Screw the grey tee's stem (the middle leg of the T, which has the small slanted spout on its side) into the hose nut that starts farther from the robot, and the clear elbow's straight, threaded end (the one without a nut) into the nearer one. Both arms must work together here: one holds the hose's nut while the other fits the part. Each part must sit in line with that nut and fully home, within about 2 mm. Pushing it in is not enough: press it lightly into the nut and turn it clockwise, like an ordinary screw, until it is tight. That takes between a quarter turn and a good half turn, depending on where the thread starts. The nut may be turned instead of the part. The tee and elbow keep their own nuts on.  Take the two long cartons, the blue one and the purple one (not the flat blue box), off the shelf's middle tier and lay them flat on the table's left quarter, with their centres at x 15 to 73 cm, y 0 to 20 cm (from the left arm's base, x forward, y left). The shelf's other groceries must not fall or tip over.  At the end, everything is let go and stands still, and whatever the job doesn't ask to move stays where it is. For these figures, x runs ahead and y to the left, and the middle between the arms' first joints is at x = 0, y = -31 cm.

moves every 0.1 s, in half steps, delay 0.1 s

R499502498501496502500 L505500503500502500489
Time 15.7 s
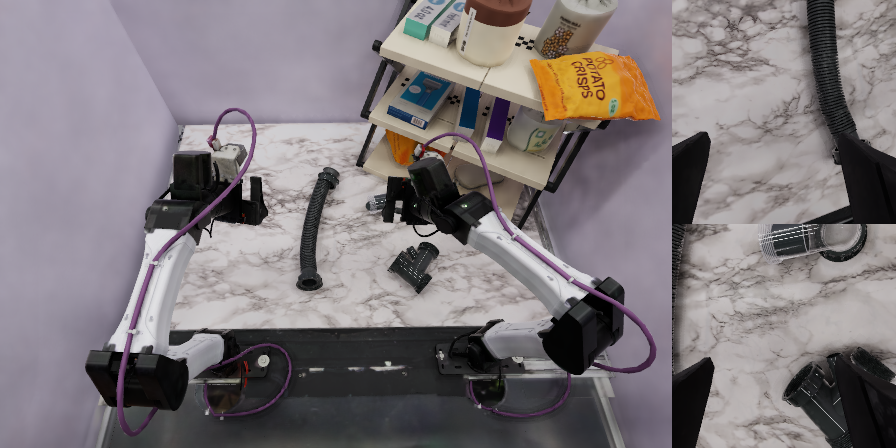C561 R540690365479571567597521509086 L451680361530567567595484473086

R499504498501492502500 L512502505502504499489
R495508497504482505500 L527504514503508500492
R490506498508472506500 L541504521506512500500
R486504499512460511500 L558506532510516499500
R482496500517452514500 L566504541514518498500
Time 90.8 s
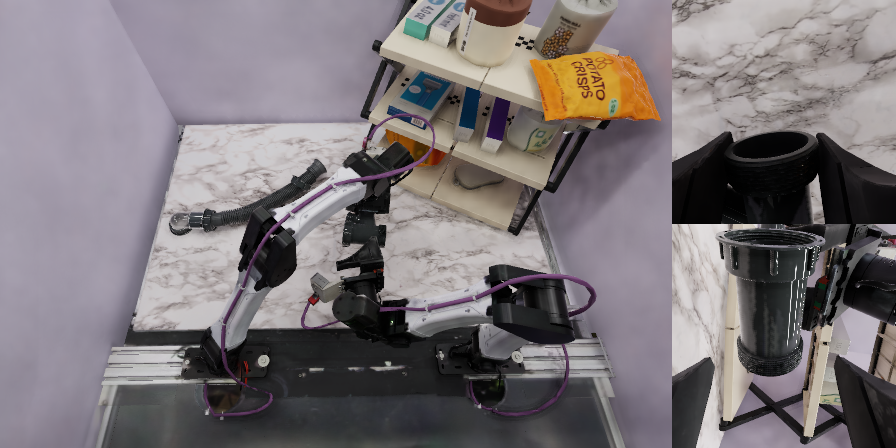C561 R520697342488517598494402516085 L519708378500587549600504493054

R484474509 L482458528511490488490
R485476507500496503500 L489456530513490487490
R485474507 L488458529511490488490
R485472507 L489456533513490487490
R485474507 L493456532514492488490
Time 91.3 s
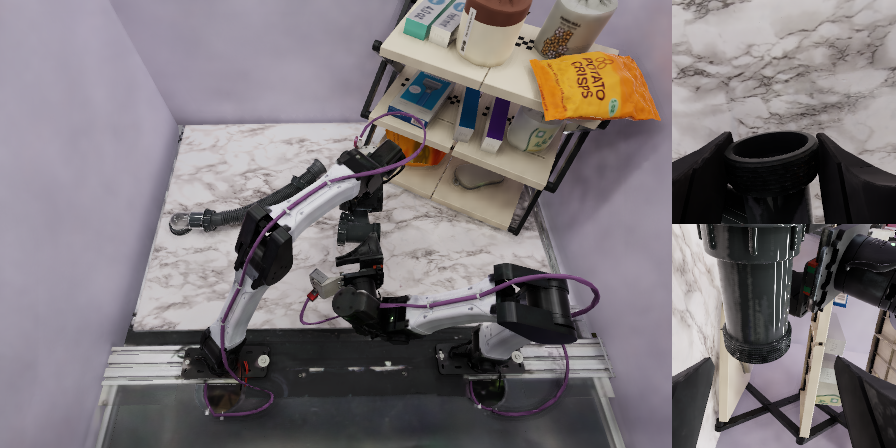C561 R520695343489517598494402516085 L515709379497588547600504497054

R485476504 L496456529514492488490
R485480504 L501454526514494488490
R487482503 L505454525514496488490
R487482503 L505454525514496488490
R486482502 L503454526514496488490
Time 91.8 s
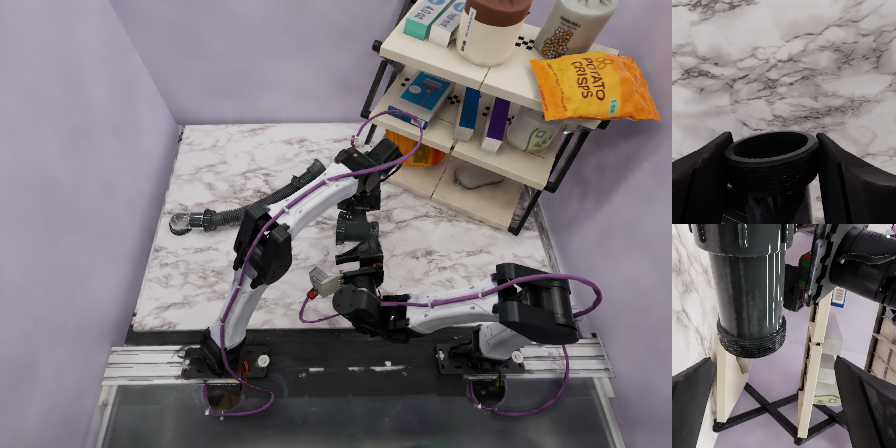C561 R520694344489517598494401516085 L514709379497588547600504499054

R487484503 L504456523514496488490
R491492502 L505462522512496490490
L507474518510498494490
L506488510506498498490
L505500506
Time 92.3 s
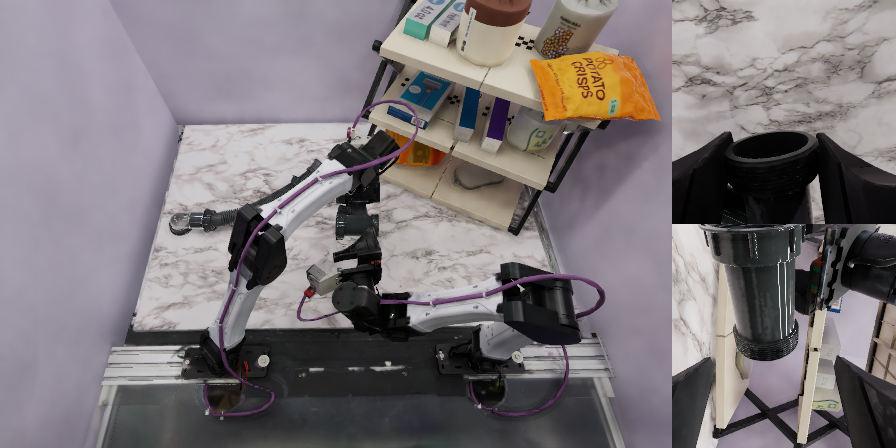C561 R518692344486517598496401516085 L514703382501586551600499501054

L500506503
L498508501
L500510500
L499512498
L500512497
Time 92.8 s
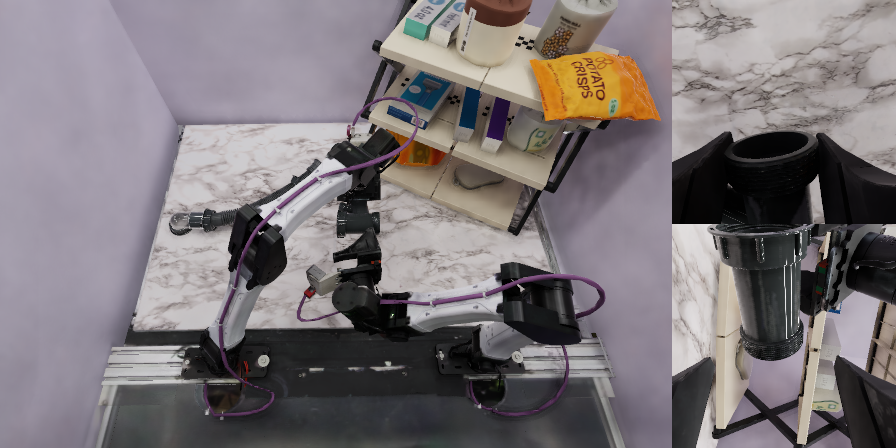C561 R518692344486517598495401516085 L514702383501585553600498502054

L500514497
L500514497
L500512497
L502512496
L500512497
L500512497
L500508497
L500504497
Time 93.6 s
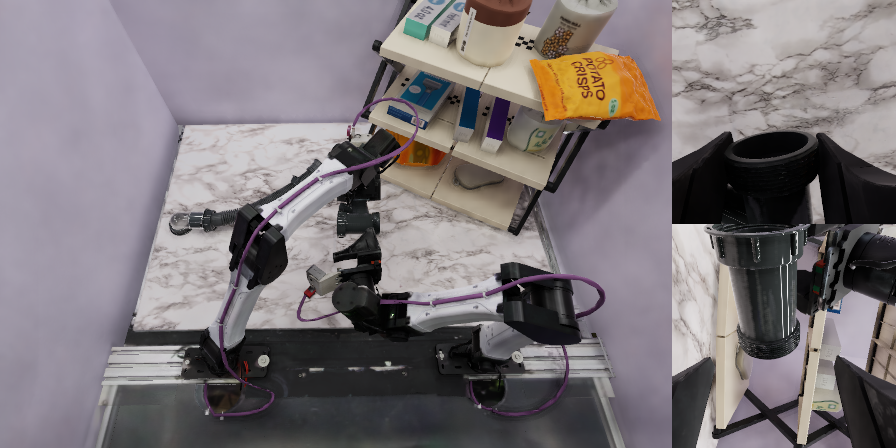C561 R518692344486517598495401516085 L514703383500585552600499502054

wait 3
R501504504
R499506508502502499500
R496512524
R493520535502500496500
R489526546
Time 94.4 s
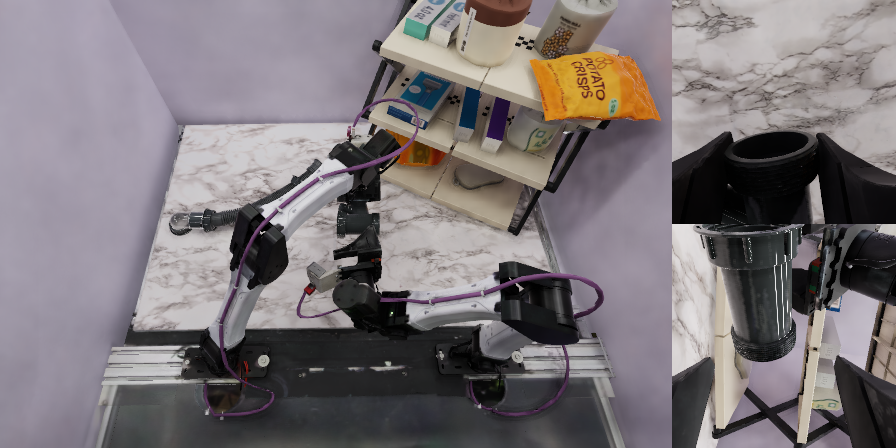C561 R519692346488516598496401516085 L514703383500585552600499502054

R486524546
R484520540500494497500
R484514524500494500500
R483510520500492500500
R484508518500494500500
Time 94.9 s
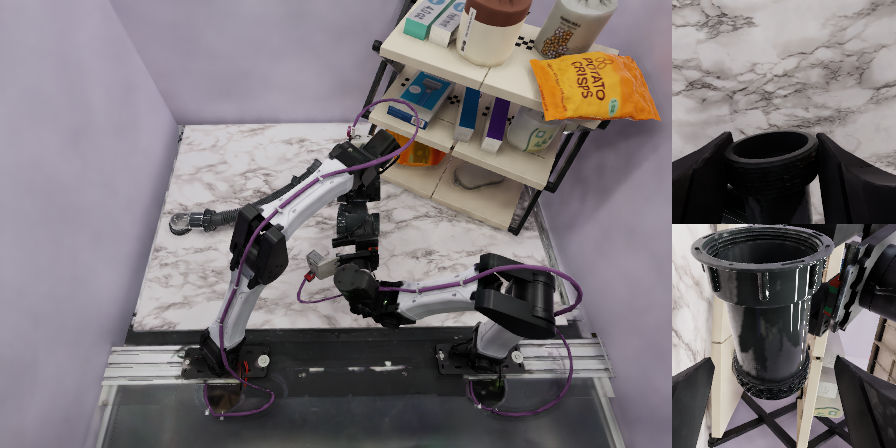C561 R519695354490516598493401515085 L514703383500585552600500502054

R484506521
R487508522
R483506520
R480502520501494504500
R481500521501494504500
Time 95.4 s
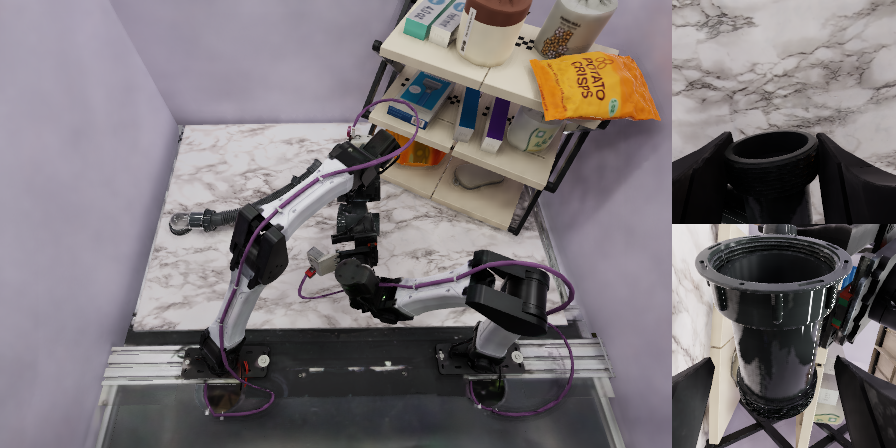C561 R519697358490516598491402516085 L514703383500585552600500502054

R480496517500494506500
R481494511500494506500
R480492504501496507500
R481494503501496504500
R484494503
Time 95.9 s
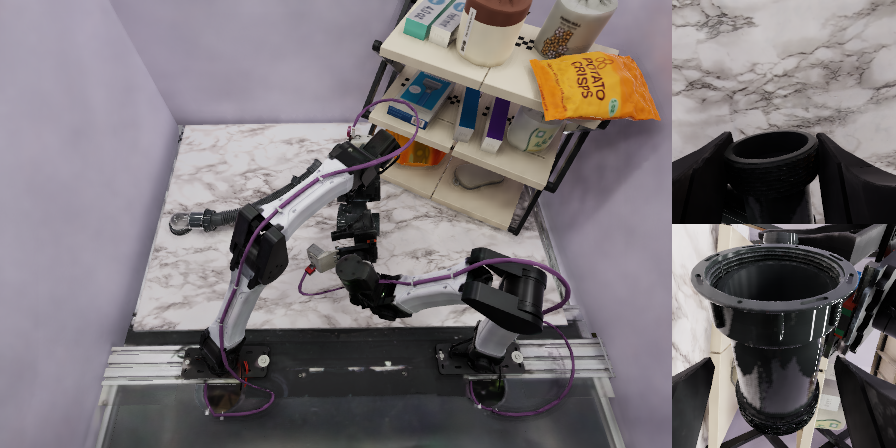C561 R518697360489517598492402516085 L514703383500585552600500502054

R484496503
R486496502
R490498501
R496500501
R498500501500498500460
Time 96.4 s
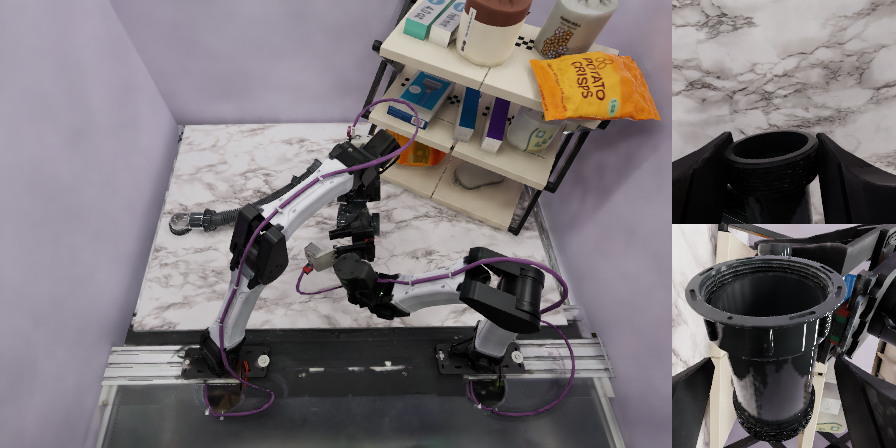C561 R517697360488516598493401515085 L514703383500585552600500502054

R498500501500500500460
R500500500500500500460
R500500500500500500460
R500500500500500500460
R500500500500500500460
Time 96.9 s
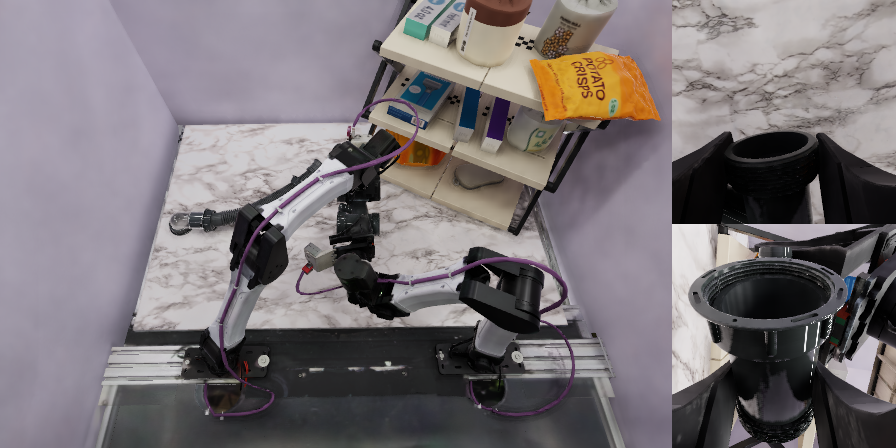C561 R516697360488516598493401515048 L514703383499585552600500502054

hold
hold
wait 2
L502500499500502500522
L500502500500502500522
L502502499500500500521
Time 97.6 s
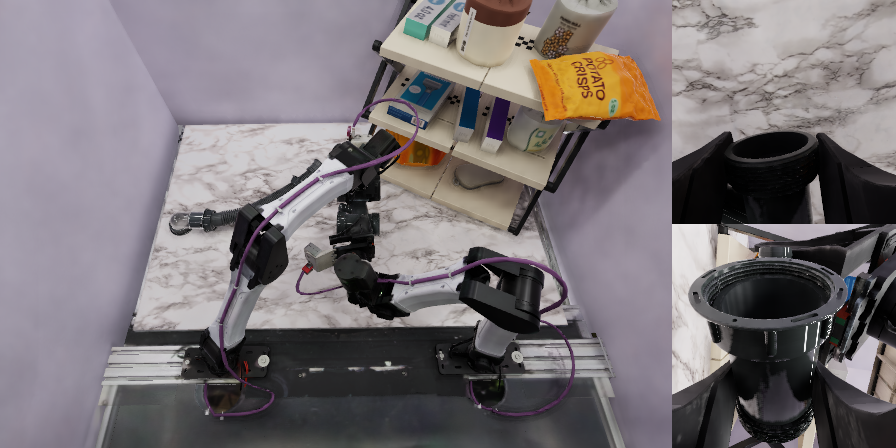C561 R516697360488516598493401515048 L514703383499585552600500502063

L500500500
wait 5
L499496508500500494500
L499492517501500489500
L498480535502498477500
L494470555506496469500
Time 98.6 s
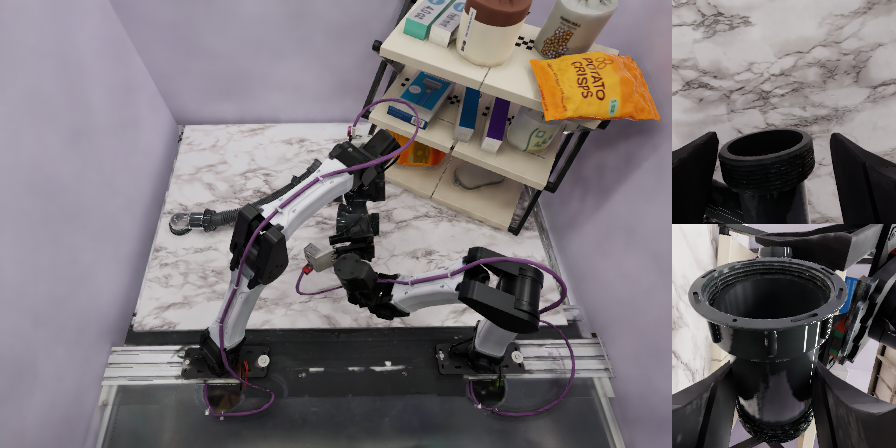C561 R516697360487516598493401515048 L515703383502586551600497501074

R505498506496496498490 L480462572509498464512
R506498513495492497490 L475456579510504463512
R512496527486480493490 L465458571512520471508
R518492537482472491490 L460456565517532480500
R522490542477462488490 L452466558521546490500
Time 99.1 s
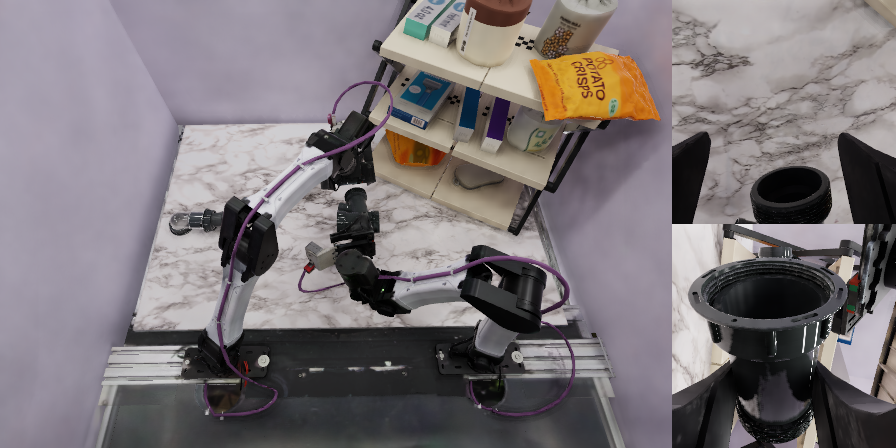C561 R517697363484520597491402518048 L509703395514584552598482503085

R521500540472456485490 L447472555523554496500
R519518529468450480490 L441484554527558501500
R517528517465444480490 L440490553529560504500
R516528500466442484490 L440498553531560506500
R516524484465440490490 L444498555534560506500
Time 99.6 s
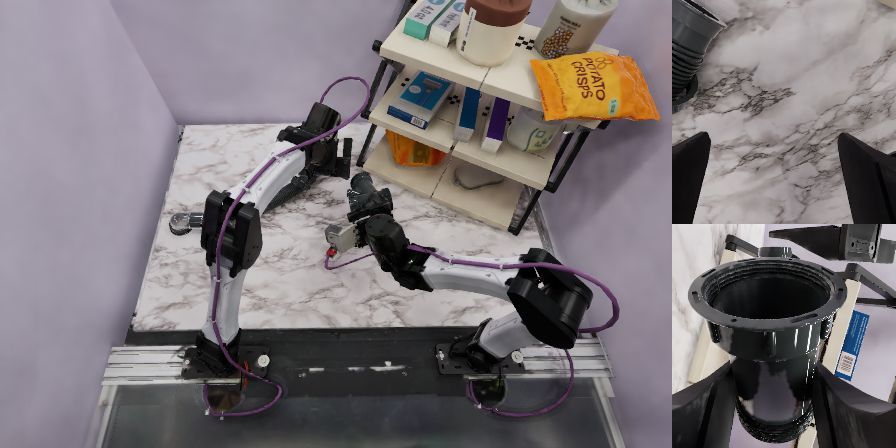C561 R524693374468533588482406529048 L496706404527582551596483477085

R512522471469440494490 L450500555535558504500
R510524463471444496490 L455502549534554503500
R505526459475450498490 L465500542531548503500
R495530460479462497490 L482492531526536499500
R492528460482466500490 L489492527523530499500
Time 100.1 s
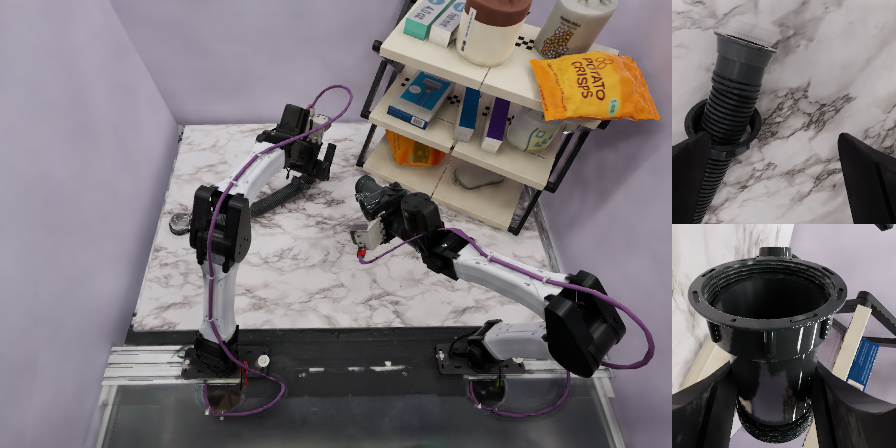C561 R530692374448545573473411536048 L485711412537578551587491451085

R495522463484472500490 L491498523519526497500
R499514467487474503490 L487504522517524499500
R504508471490478503490 L481506521514520498500
R501506473491480505490 L481510518513518500500
R498508473493482504490 L487510516510516499500
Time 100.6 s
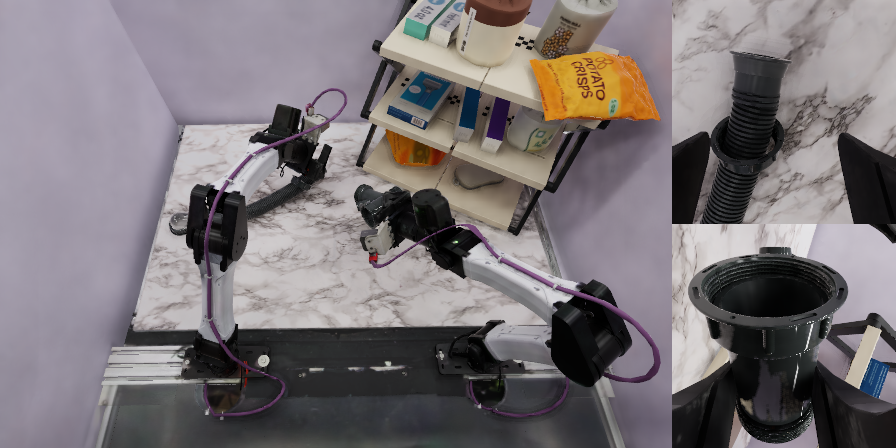C561 R531693371440549563469413539048 L483712415542574552580496441085

R498508473493484504490 L490514513510516499500
R498506473493484504490 L490516513507514499500
R501506473494484505490 L487522513507514499500
R498506476494486505490 L489520512504512499500
R498508478495490504490 L492520509503510497500
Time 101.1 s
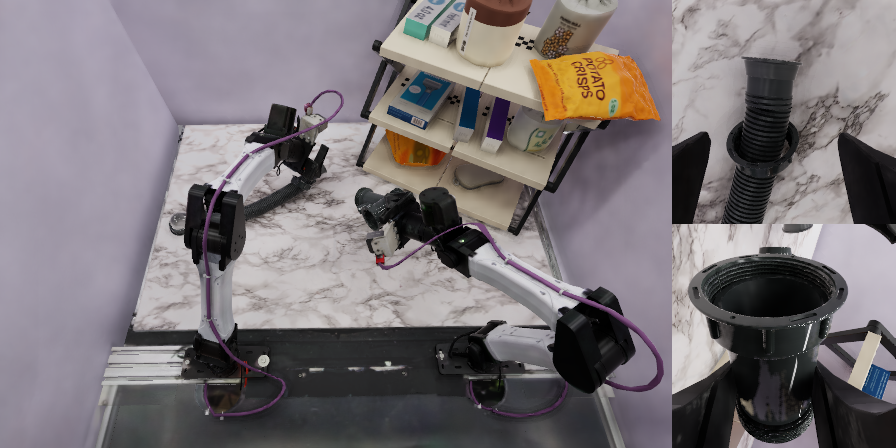C561 R532693369436550558468413539048 L481712417544572553577500436085

R493512480494490502490 L497522505502508499500
R495514481496492501490 L498518504500506497500
R495512481496492501490 L498516504500506497500
R496512483496494501490 L498518504
R497510484496494501490 L498516504
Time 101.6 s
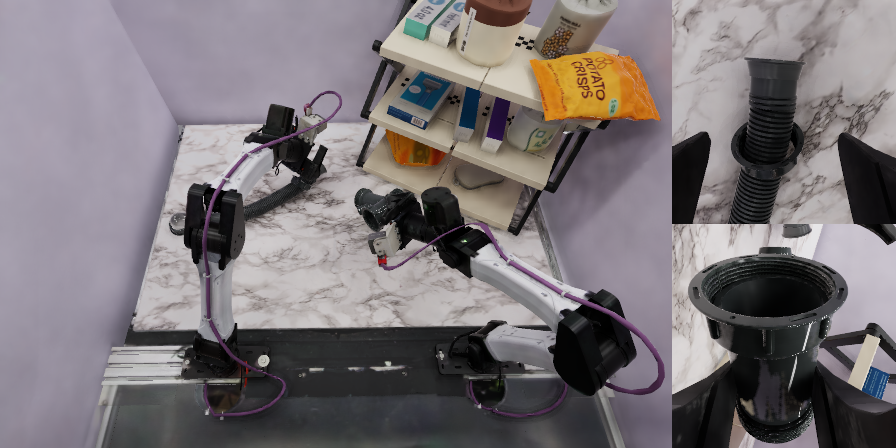C561 R532693368434550557468413539048 L481712417546572552575500434085

R498508488 L497514503
R498504494 L498506501
R499504498
L503496500
hold
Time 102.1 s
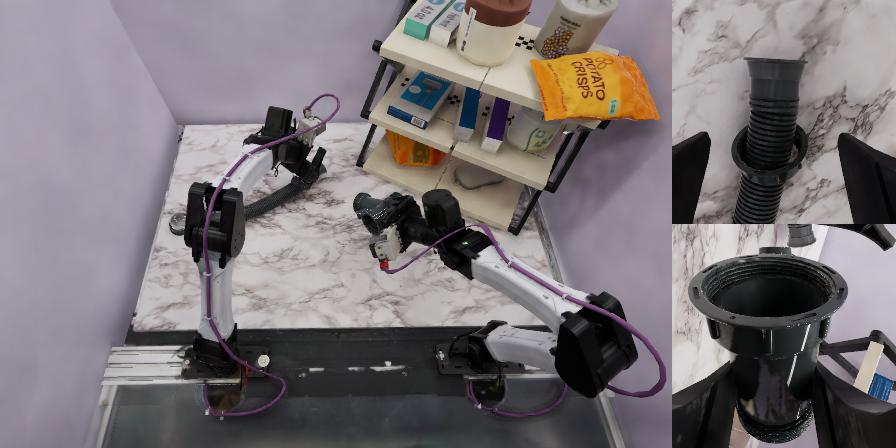C561 R532694367433550554468414540048 L480714418547572551574499433085

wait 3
R502498499 L496500495503496497500
R505498496498498501490 L492502494506494498500
R508494488498492504490 L483510489509490492500
R510490481495488507490 L475496489518486487500
R512486471495484509490 L473484499526482484500
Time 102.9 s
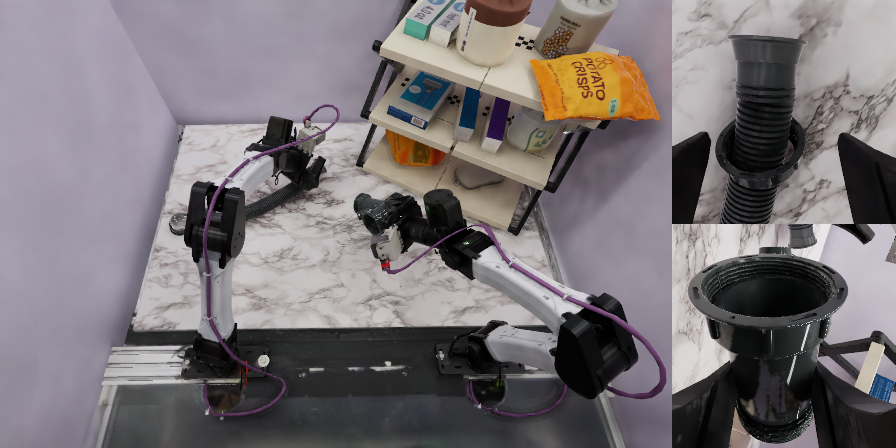C561 R532694366432550553468414540048 L479723414547573550575498433085

R510486463492478512490 L474476506528482484500
R508490460491476511490 L482492510521484488500
R506494461489476509490 L485508510514488491500
R500498463489478509490 L490508513510490494500
R496502470491484505490 L495492519512492495500
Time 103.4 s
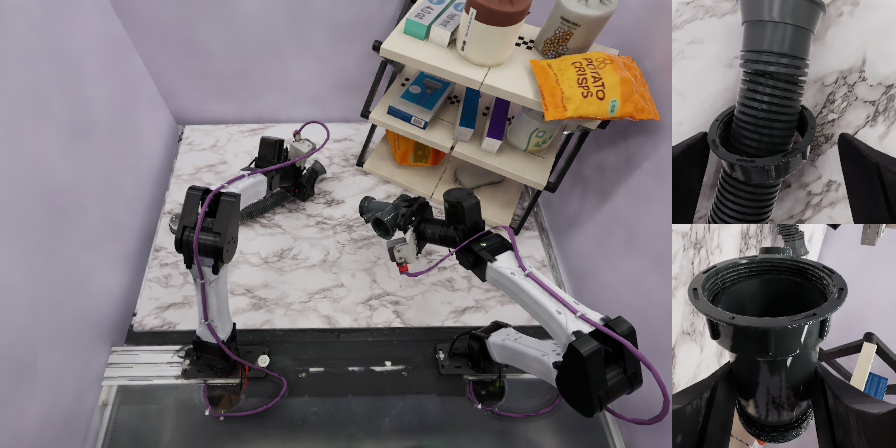C561 R536690362424546546470413539048 L476728412548566558578499438085

R497500474492486506490 L497496518507492496500
R496500477493488504490 L496506514505494496500
R500500479493488504490 L495516509502494499500
R502500480493490504490 L494524505500494500500
R500496482494490505490 L494524502499494498500
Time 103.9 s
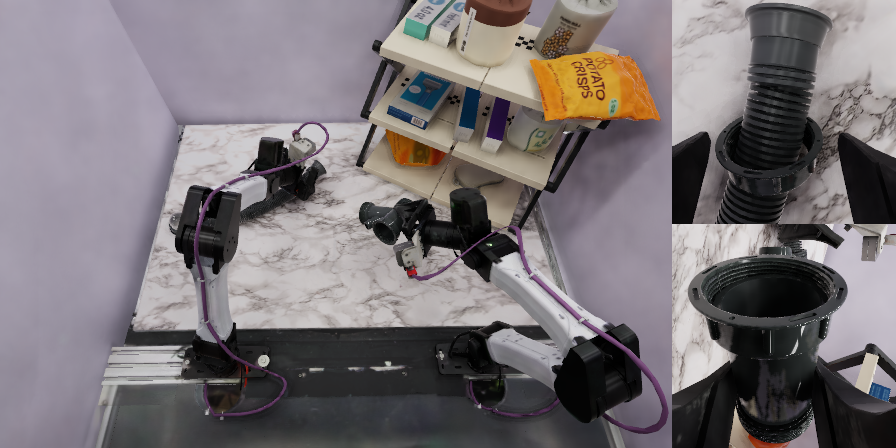C561 R537690359420546540470413540048 L476728414548562562578501438085

R499494483495490504490 L493522504499494498500
R499492483497490505490 L494518505500494500500
R498496486495492504490 L494514505500494500500
R498496488495494504490 L493510504500494500500
R495498491497494503490 L493506504500494500500
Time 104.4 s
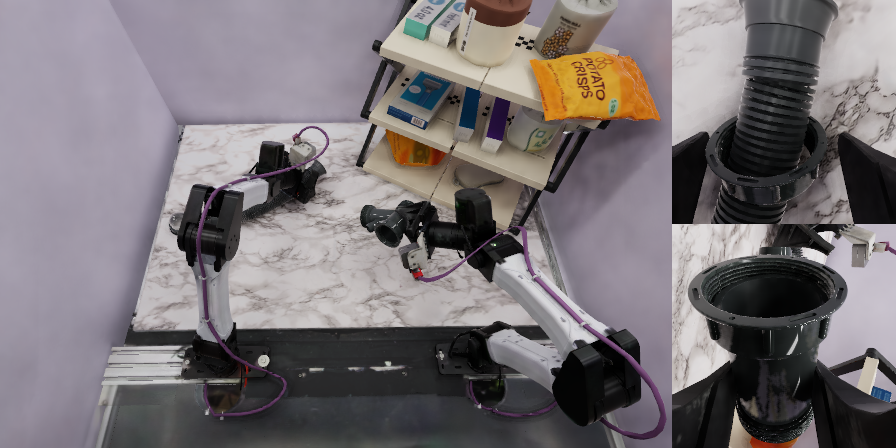C561 R537690357418545536470413540048 L476731414548562561578500438085

R496498493497496503490 L494504505500494500500
R498498494 L494504505500494500500
R498498494 L493504504499494498500
R498498494 L493504504499494498500
R497498497 L494504502
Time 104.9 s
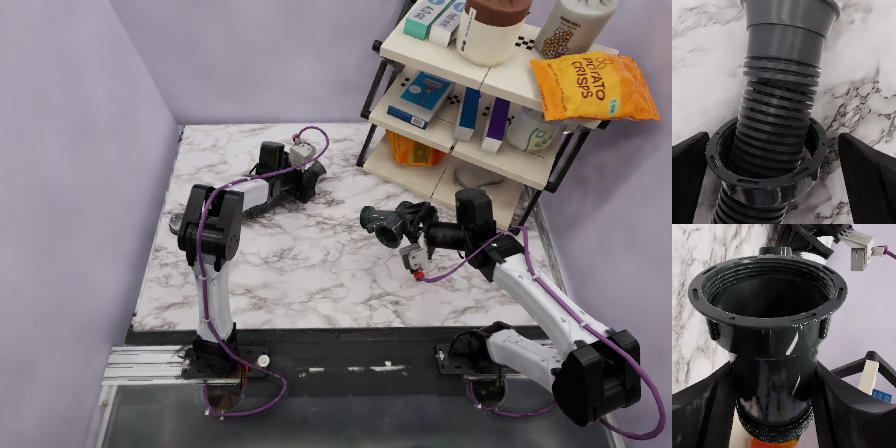C561 R537690357417544535470413540048 L476732414548562562579500439085

L494504502500496500460
L497502500500498500460
L497502500500500500460
R498496501 L499500498498500501460
R500496503 L499500498498500501460
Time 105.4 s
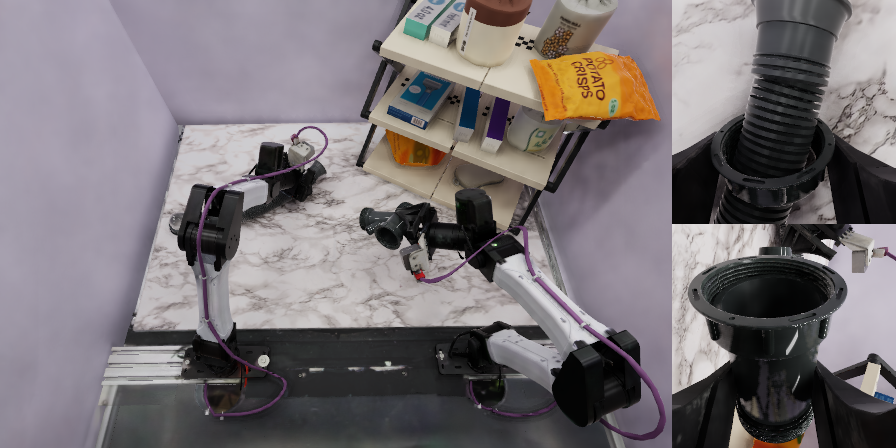C561 R537690356417544534470413540048 L475732415547562563580500440067

R500496503 L499500498498500501460
hold
R498496501
hold
R501496502
R501496502
R501496502
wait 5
L502500499497504503490
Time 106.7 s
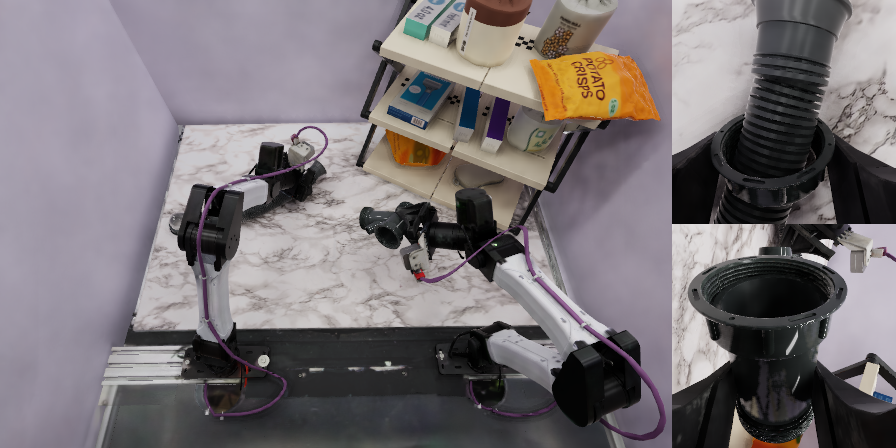C561 R537689356417544534470413540048 L475732415547562563580500440067

L502502499495508504490
L503502497491518511490
L506504498487528516490
L508504494483538520490
L509506489480544520490
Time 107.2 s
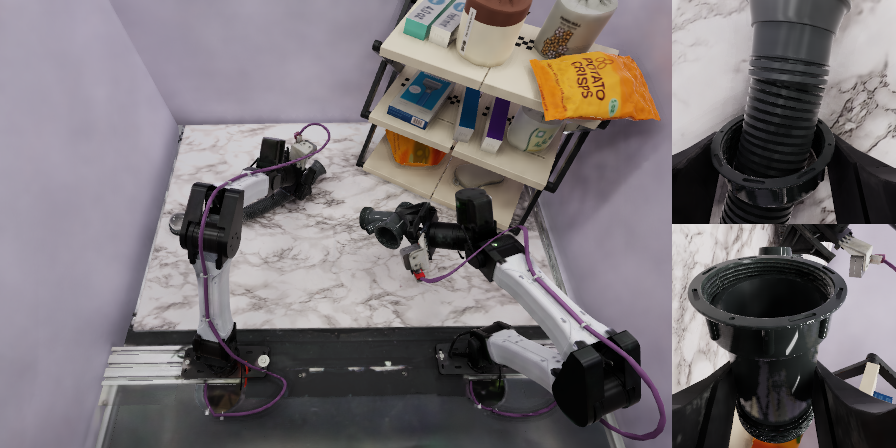C561 R537689356417544534470413540048 L475732415546569556577500436067

L510506484478548521490
L512506480477550519490
L515508474475550521490
L518508469475550521490
L528506458475552523490
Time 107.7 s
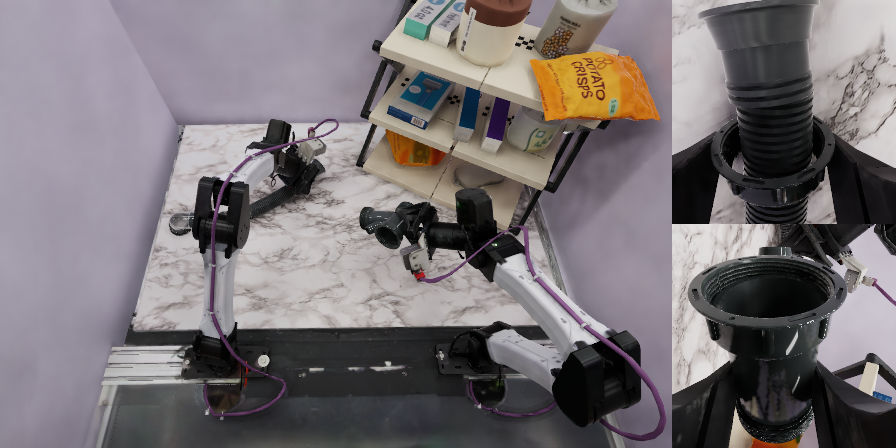C561 R537689356417544534471413540048 L475732416546581536560501420067

L540506448477552525490
L551504439479552525490
L558504433481550524490
L558502436484544518490
L549502443487538513490
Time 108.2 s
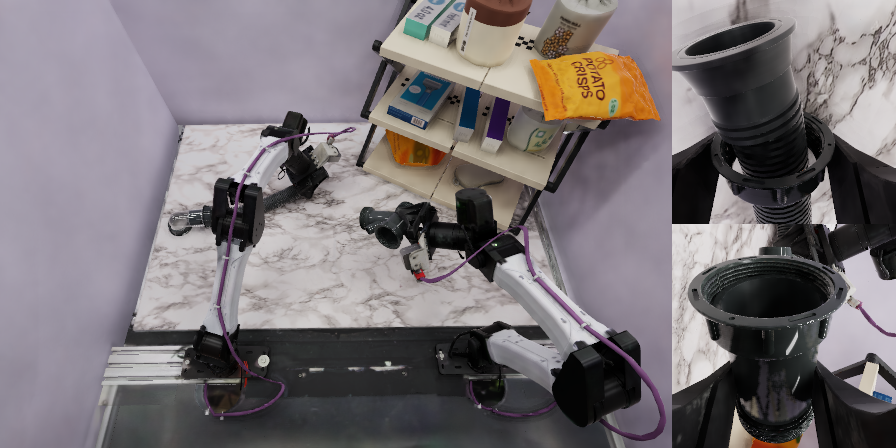C561 R537689356417544534471413540048 L480733411539591515538499408067

L539502457492530506490
L535502468495526504490
L535502473497522500490
L536502475497520500490
L538500473497520500490
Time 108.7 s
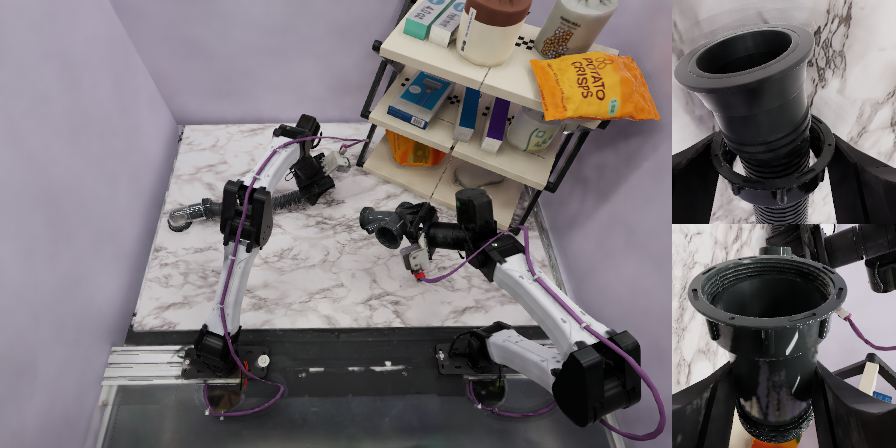C561 R537689356417544534471413540048 L483733405535594507527497404067

L536502475497518500490
L539502475499518498490
L539502478499518498490
L536502480497516497490
L536502480497516497490
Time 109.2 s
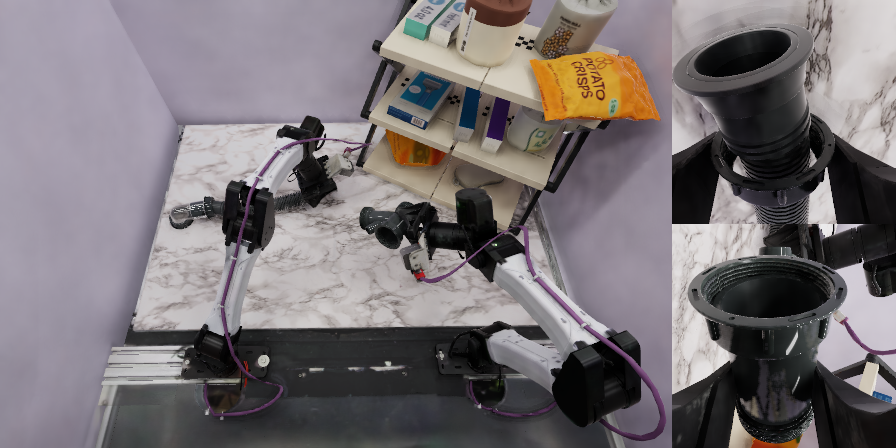C561 R537689356417544534471413540048 L485733403533594505522497403067

L534502482499514496490
L531502484499512496490
L530502486499510496490
L530502486499510496490
L528502487499510496490
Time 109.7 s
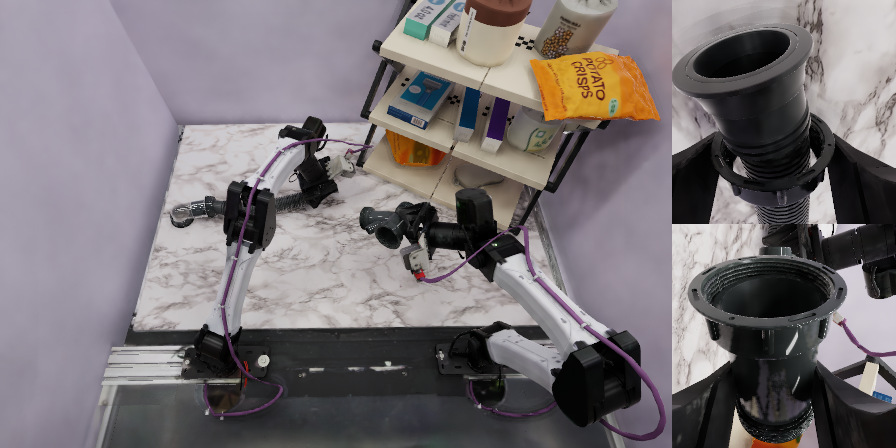C561 R537689356417544534471413540048 L485733403533594504520497402067

L527502488499508496490
L516502491499504496490
L504502499
hold
hold
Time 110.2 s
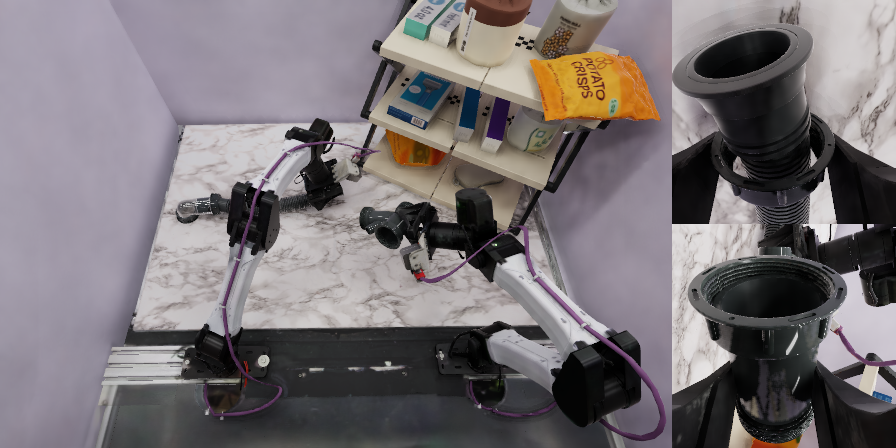C561 R537689356417544534471413540048 L489733401533594502515497401067

hold
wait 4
L497500503502498499490
L497498503504498499490
L495494504510500499490
L495490507516500500490
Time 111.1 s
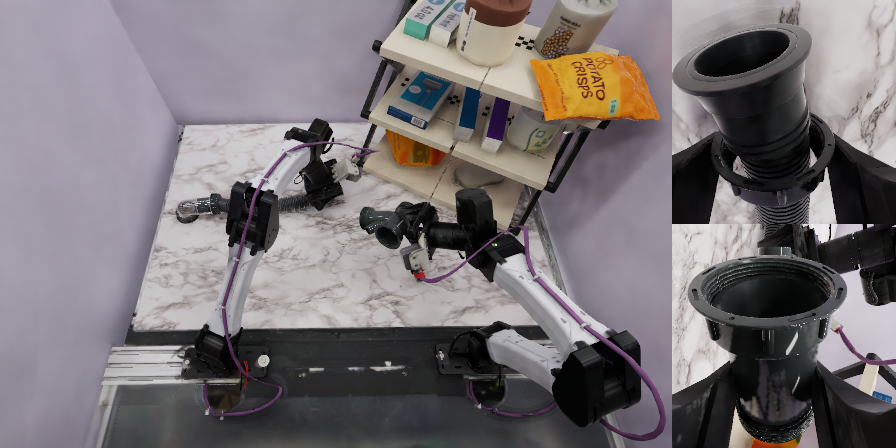C561 R537689356417544534471413540048 L489733401534594503515498401067

L496488508520502502490
L499484511522502505490
L509484514524506506490
L517482517525508508490
L518482519521508506490
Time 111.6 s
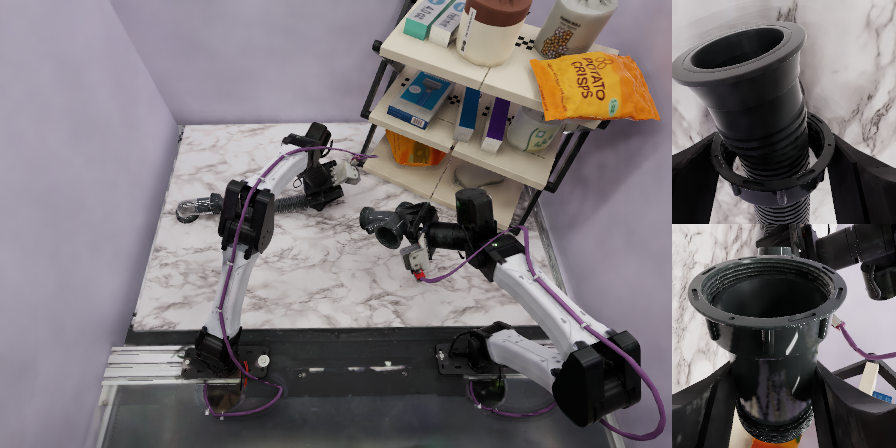C561 R537689356417544534471413540048 L490733401535593509513505401067

L524482519519508505490
L528482521518508503490
L526484522518508503490
L526482525515508503490
L522482529517508501490
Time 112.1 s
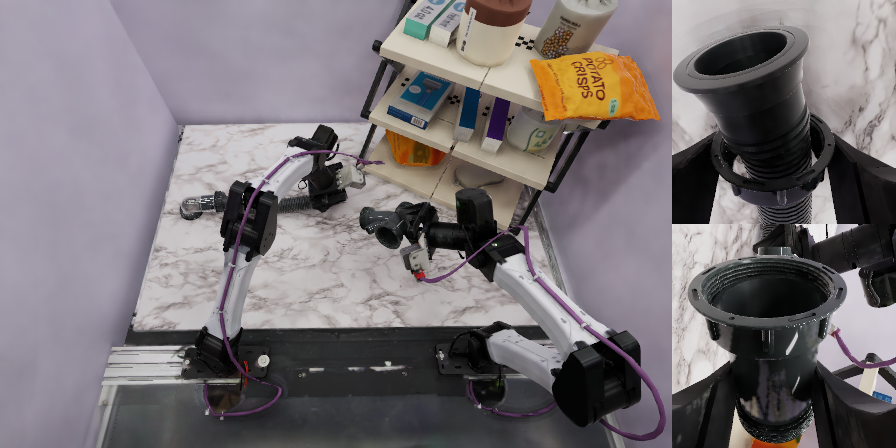C561 R537689356417544534471413540048 L493732399534593510508508401067

L520482533517508501490
L514482532515506503490
L514482532515504503490
L510482531515504503490
L508482528514502501490
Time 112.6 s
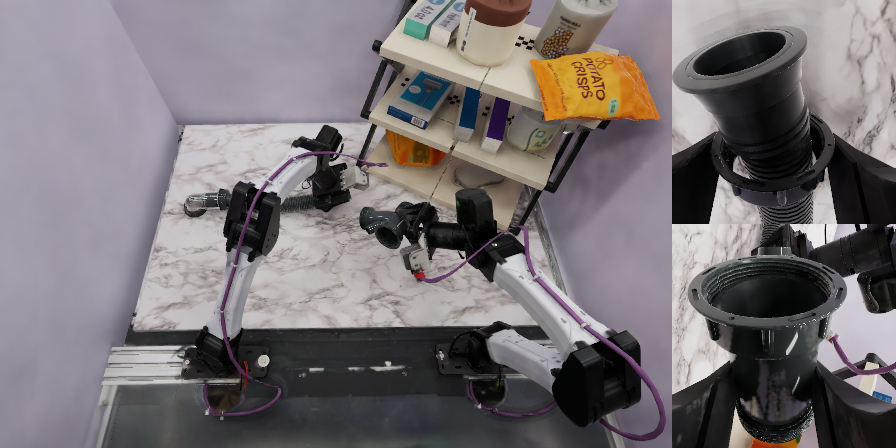C561 R537689356417544534471413540048 L495732400535593510505509401067

L506482529514502501490
L506482529514500501490
L505482527513500503490
L502484524513500503490
L498488520510500502490
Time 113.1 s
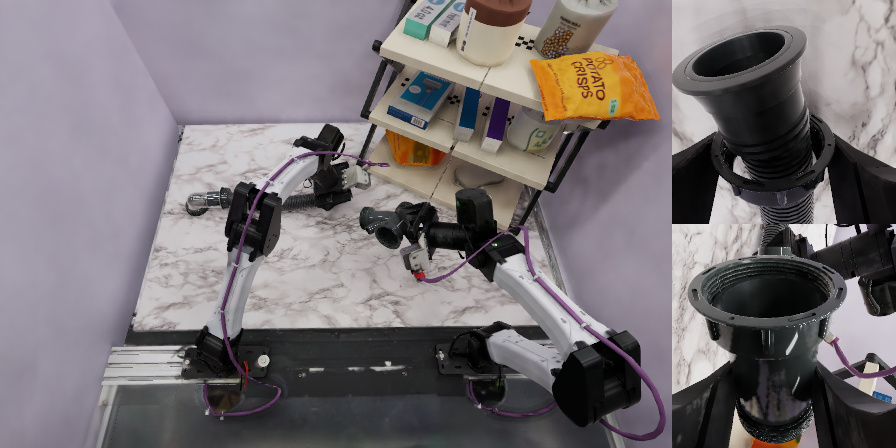C561 R537689356417544534471413540048 L497732401535593512504511401067

L493492514507498502490
L494494508
L494494505
L494494502
L496496501
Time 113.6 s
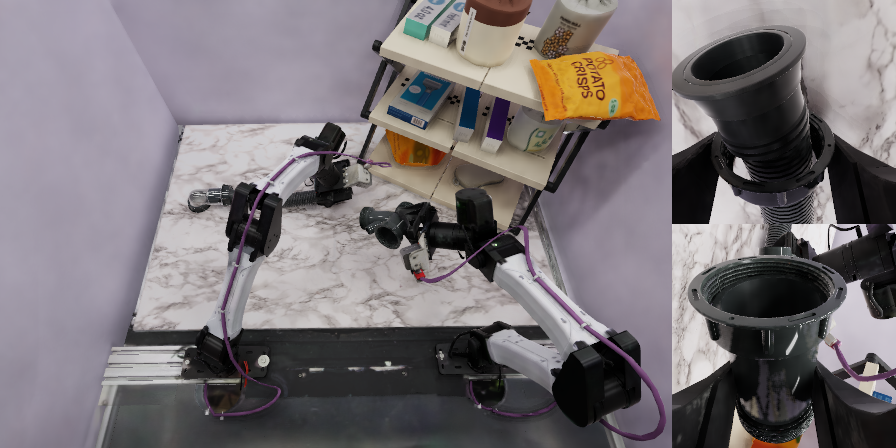C561 R537689356417544534471413540048 L497731403534593515504515401067

L499496498
L500496497
L500496497
L500496497
L500496497
L500496497
L500496497
L500496497
L500496497
L500496497
L500496497
L500496497499496496490
L500496500499492490490
L501496502500482482490
L502490506499474474490
L503490510500468469490
L503490516499466464490
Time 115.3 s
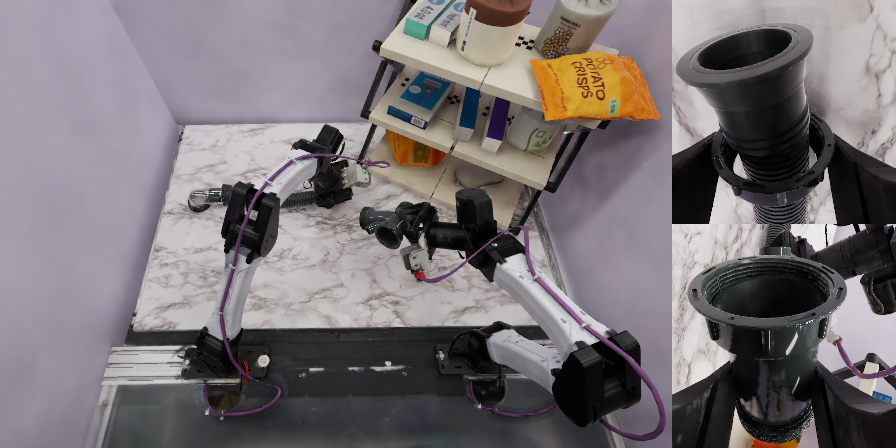C561 R537689356417544534471413540048 L497731403537591518510516402067

L508492519501470467490
L514490520501476473490
L522490520502486480490
L527490519500494484490
L526492512499504493490
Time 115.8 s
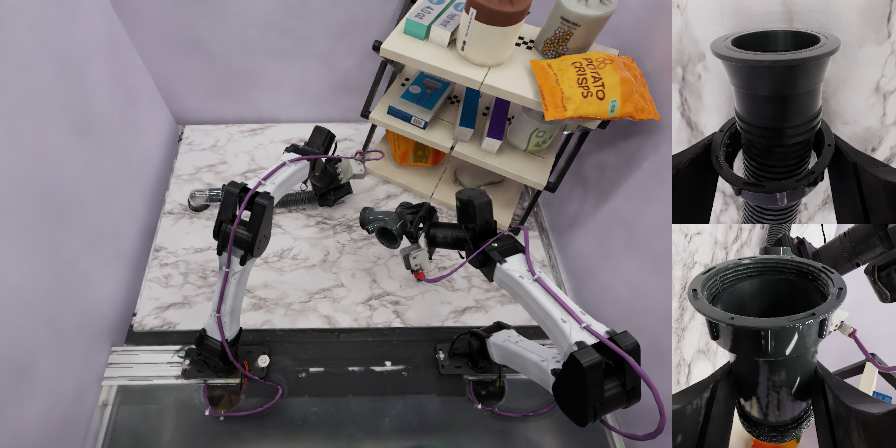C561 R537689356417544534471413540048 L497731404545586525526514404067

L526496509499510498490
L525504505497520505490
L519524495493526514490
L516546482488532520490
L511558470485532526490
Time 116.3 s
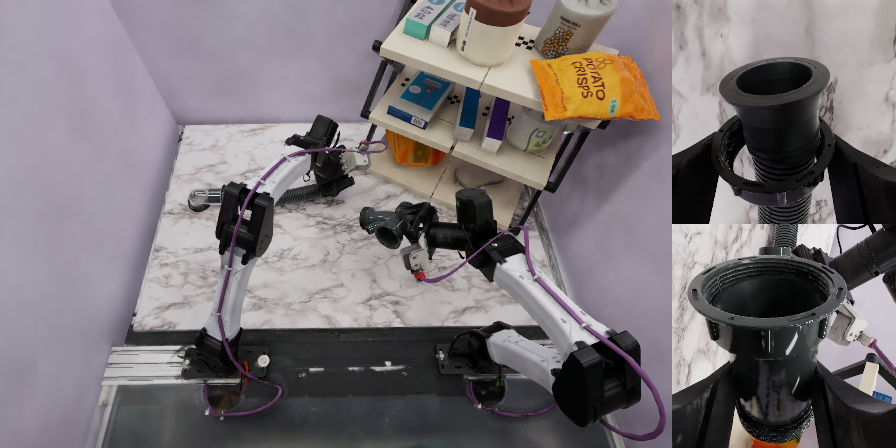C561 R537689356417544534471413540048 L500724408547584527520519404067

L508560469486532527490
L505554472489530527490
L501548476491524523490
L499546480492520522490
L499544483493518519490
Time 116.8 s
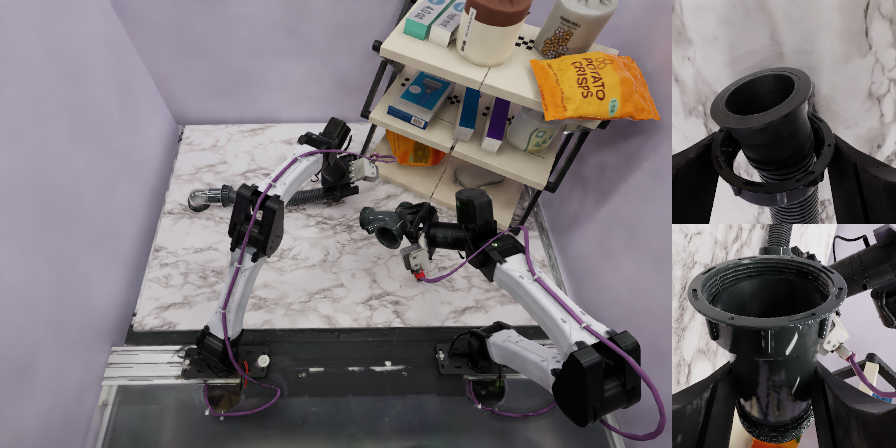C561 R537689356417544534471413540048 L503727405540590518502518402067

L497544487493514516490
L495544488492510512490
L497542490491506511490
L495540491492504509490
L495542491491502508490
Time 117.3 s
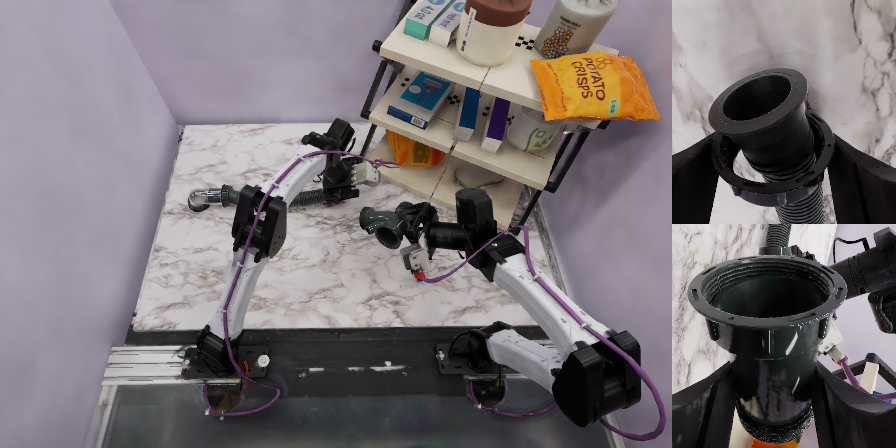C561 R537689356417544534471413540048 L503727404537591516496519402067

L497542490491502508490
L495540491491502508490
L497532490492502506490
L497520490494502505490
L498508488
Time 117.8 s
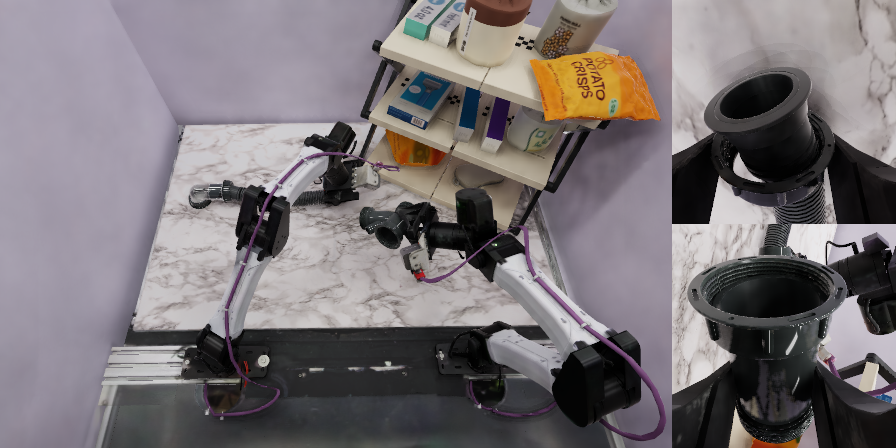C561 R537689356417544534471413540048 L503731404535593514494517402067

L501504492
L500504494
L500502497
hold
hold
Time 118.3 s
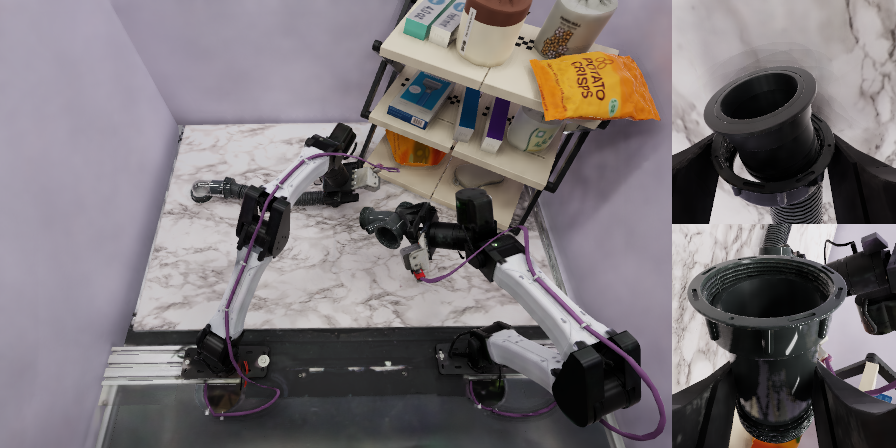C561 R537689356417544534471413540048 L503732403534593513494516401067

L503502497499504498490
L505504496499508498490
L506504492500516500490
L509504489500524500490
L514502486499528498490
L517502483497528497490
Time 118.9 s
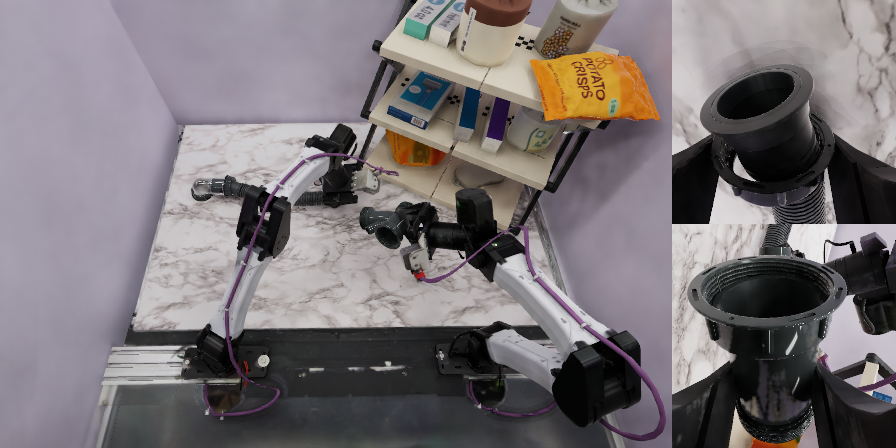C561 R537689356417544534471413540048 L502732403533594511487516402067

L520500480497526497490
L525502477496526495490
L528502474498520494490
L532500473496516493490
L532502470495510491490
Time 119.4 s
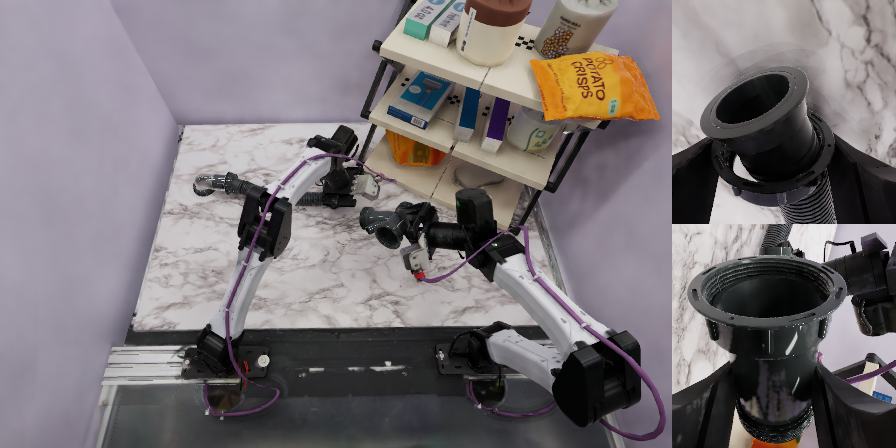C561 R537689356417544534471413540048 L503732402532594508475516405067

L532502470495504491490
L533502467495494491490
L534502466494486492490
L534500469495478494490
L532498473497472497490
